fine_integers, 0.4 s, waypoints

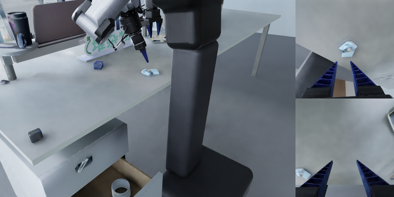R 366 -270 371, 0 -1 -100, 5 -100 1, 71. L 187 15 343, -20 -24 -95, 76 -65 1, 40. Camera -506 823 754, 55 -66 -51, -76 -65 0
36611,-26953,37137,31354,796,49,7113,18740,1516,34256,27008,12386,-4297,3989

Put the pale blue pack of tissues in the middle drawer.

36589,-26950,37141,31338,797,55,7154,18405,-832,34207,27184,11768,-4656,4118
